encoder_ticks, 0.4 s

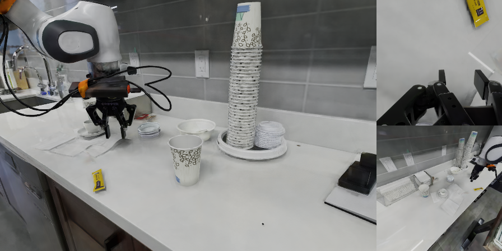R joints -10 -4 6 -139 8 139 -48, 486 -23 98, 4 9 -99, -61 79 5, 42. Camera 134 -579 341, 74 58 -34, 60 -80 -5
1931,2005,2115,461,2141,3634,1504,42

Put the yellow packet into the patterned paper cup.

1932,1860,1973,240,2248,3708,1011,45
